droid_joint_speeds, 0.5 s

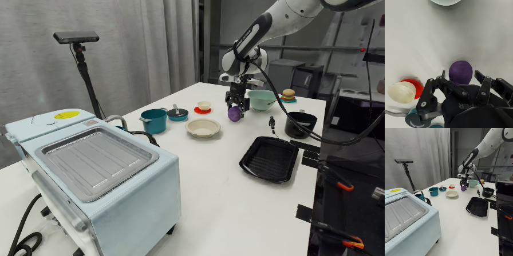R joints -16 42 -15 -94 15 134 -99, 601 -331 28, 0 1 -100, -88 47 0, 88. Camera 294 533 427, 48 -74 -47, -84 -54 -2

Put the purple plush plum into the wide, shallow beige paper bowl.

[0.00, 0.01, 0.00, 0.01, 0.00, 0.00, 0.00, 0.49]
